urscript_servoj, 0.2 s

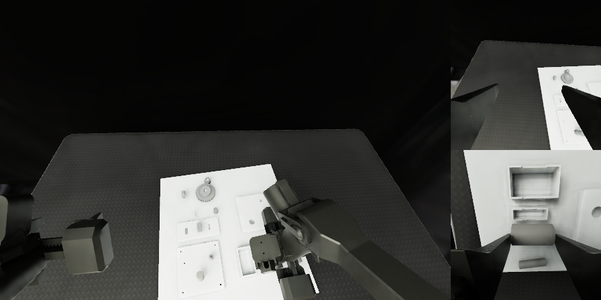R joints 19 108 78 -59 -4 -75, 327 -125 49, -1 8 -100, 100 8 0, 56. L joints 0 71 75 -45 -1 -1, 354 254 277, 75 2 -66, 3 -100 1, 86. Camera 232 25 602, 61 -6 -79, -7 -100 3
servoj([0.3308, 1.8881, 1.3661, -1.0276, -0.0748, -1.3164]) # right
rq_move(89) # right
servoj([0.0062, 1.2370, 1.3070, -0.7893, -0.0138, -0.0203]) # left
rq_move(0) # left

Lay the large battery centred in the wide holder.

servoj([0.3308, 1.8713, 1.4017, -1.0761, -0.0748, -1.3157]) # right
rq_move(106) # right
